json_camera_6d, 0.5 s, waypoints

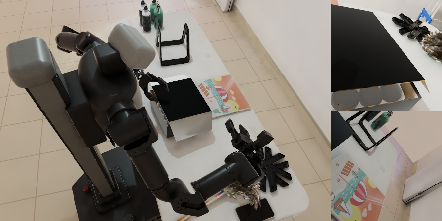R 336 59 1181, -3 -62 79, 83 43 37, 67. L -11 -79 1375, 74 65 18, -66 62 43, 80. Camera 1242, 0 -59 -81
{"right": {"position": [0.336, 0.059, 1.181], "rotation": [0.562, -0.660, -0.499, 0.827, 0.428, 0.366], "gripper": 0.067}, "left": {"position": [-0.011, -0.079, 1.375], "rotation": [-0.167, 0.431, -0.887, -0.655, 0.624, 0.426], "gripper": 0.080}}

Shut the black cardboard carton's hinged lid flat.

{"right": {"position": [0.337, 0.062, 1.179], "rotation": [0.564, -0.659, -0.498, 0.826, 0.428, 0.367], "gripper": 0.070}, "left": {"position": [-0.062, -0.116, 1.365], "rotation": [-0.161, 0.428, -0.889, -0.658, 0.625, 0.420], "gripper": 0.080}}
